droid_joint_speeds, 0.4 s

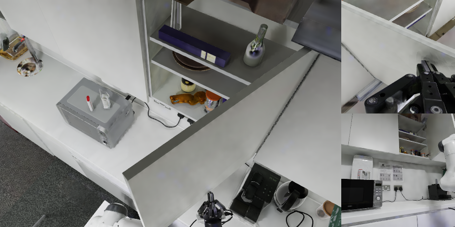R joints -64 -6 -6 -113 132 63 -85, 341 -349 673, 52 49 70, -69 73 0, 0. Camera -42 -391 1862, 45 29 -85, 56 -83 1

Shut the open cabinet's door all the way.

[0.09, -0.33, 0.11, -0.26, -0.07, 0.20, -0.13, 1.00]
